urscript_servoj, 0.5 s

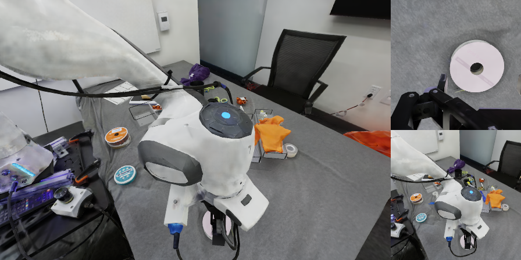R joints -52 46 1 -92 0 138 -12, 429 -542 64, 0 0 -100, 65 76 0, 87. Camera 308 -656 537, 40 62 -68, 81 -58 -6
servoj([-0.9151, 0.8030, 0.0166, -1.5986, -0.0081, 2.4095, -0.2170])
rq_move(1)

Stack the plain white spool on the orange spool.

servoj([-0.9160, 0.8519, 0.0157, -1.5732, -0.0068, 2.4340, -0.2197])
rq_move(0)
